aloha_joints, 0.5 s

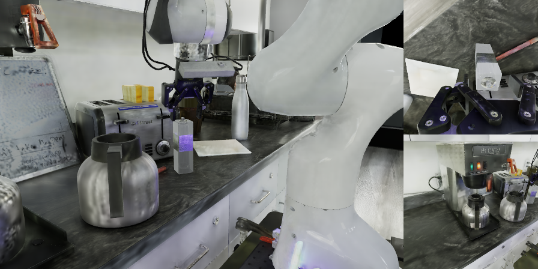R joints -55 -29 37 -158 24 146 -8, 399 -162 163, 21 -15 -97, 52 85 -1, 74. Camera -99 511 313, 54 -81 -23, -83 -55 0
[-0.953, -0.498, 0.640, -2.750, 0.421, 2.552, -0.137, 0.84]

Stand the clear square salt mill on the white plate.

[-0.985, -0.379, 0.682, -2.750, 0.401, 2.674, -0.117, 0.78]
